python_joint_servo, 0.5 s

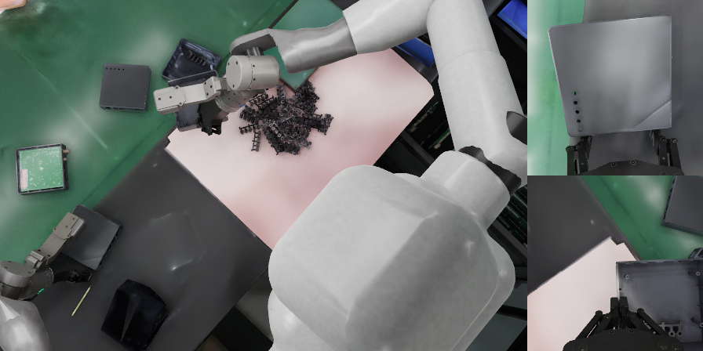R joints 60 43 -87 -99 69 49 -5, 423 -48 110, 26 40 -88, 83 -55 0, 2. L joints -52 55 77 -68 -8 20 -59, 432 366 19, 4 -16 -99, -97 -25 0, 72. Camera 132 68 1154, 11 -12 -99, -73 -68 0
right.servo_j([1.051, 0.748, -1.524, -1.729, 1.213, 0.848, -0.080])
right.gripper.move(0.002)
left.servo_j([-0.906, 0.953, 1.347, -1.182, -0.148, 0.355, -1.028])
left.gripper.move(0.072)

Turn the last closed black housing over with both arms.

right.servo_j([1.132, 0.850, -1.568, -1.638, 1.153, 0.784, 0.108])
right.gripper.move(0.000)
left.servo_j([-0.976, 0.854, 1.400, -1.069, -0.050, 0.150, -1.109])
